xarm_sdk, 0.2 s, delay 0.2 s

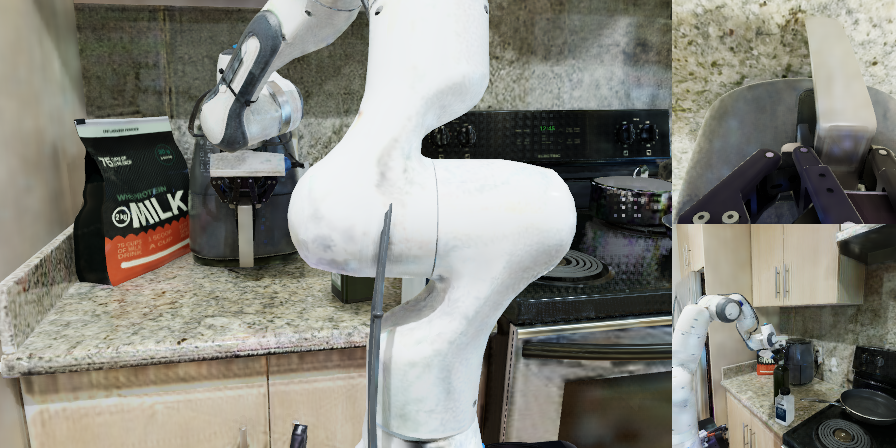R 650 204 141, 37 3 -93, -3 100 2, 30. Camera -454 139 398, 96 -11 -25, -12 -99 0
arm.set_servo_cartesian([650.5, 203.6, 140.7, 178.7, 21.5, -178.9])
arm.set_gripper_position(295)

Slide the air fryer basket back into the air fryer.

arm.set_servo_cartesian([659.7, 204.2, 135.9, 180.1, 20.1, -178.5])
arm.set_gripper_position(0)
